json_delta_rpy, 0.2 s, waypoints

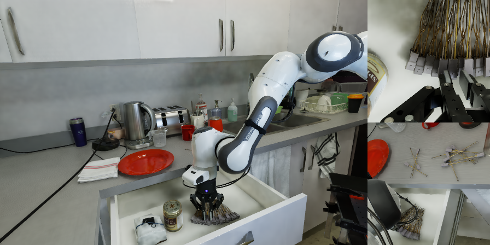R 612 184 -139, -4 7 -100, -90 -44 0, 19. Camera 368 707 383, 51 -83 -24, -86 -51 -7

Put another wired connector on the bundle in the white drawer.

{"arm": {"position": {"x": -1.9, "y": -0.8, "z": 6.7}, "rotation": {"roll": 0.0, "pitch": 0.1, "yaw": 0.1}, "grip": 0.26}}
